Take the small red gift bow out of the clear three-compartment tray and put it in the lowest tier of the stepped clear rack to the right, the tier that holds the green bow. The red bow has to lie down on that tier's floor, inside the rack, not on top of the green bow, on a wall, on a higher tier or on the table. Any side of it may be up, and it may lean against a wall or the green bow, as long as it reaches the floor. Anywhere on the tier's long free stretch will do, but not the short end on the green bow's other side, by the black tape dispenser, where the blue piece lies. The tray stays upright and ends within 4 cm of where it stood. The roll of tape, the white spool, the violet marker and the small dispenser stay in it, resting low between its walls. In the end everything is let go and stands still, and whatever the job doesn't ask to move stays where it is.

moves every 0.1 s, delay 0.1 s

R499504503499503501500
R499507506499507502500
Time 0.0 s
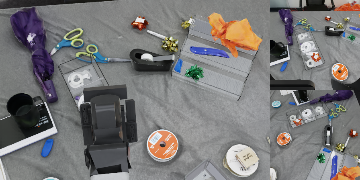C560 R487709341493567574600500509074

R498515511498514504500
R496524515495519505500
R495535518492523506500
R496540519491526507500
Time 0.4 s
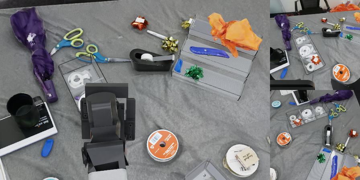C560 R486710345499566575600504498074

R497537521493529507500
R497533521494530507500
R496532522495530507500
R496532522495530507500
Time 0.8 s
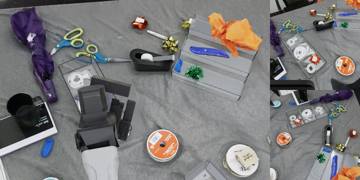C560 R485719350511571570597509476074

R496534521495530507495
R496535519494530507495
R495536518494530507500
R495536519495530507500
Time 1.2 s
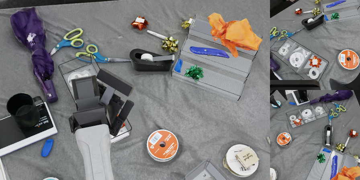C560 R483728358526575560583514446068

R494536519495529507500
R494534516496527506500
R495529512497522505500
R495526510497518504500
